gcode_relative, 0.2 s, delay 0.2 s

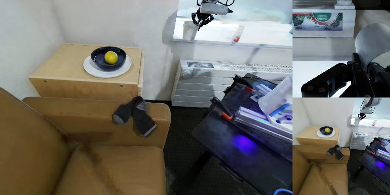R 547 -244 113, 20 -17 -96, 73 68 4, 7. Camera 120 630 427, 47 -51 -72, -69 -72 6

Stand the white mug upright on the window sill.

G91 G1 X-5.4 Y-50.9 Z-0.1 A0.0 B-0.2 C0.0 S0.0
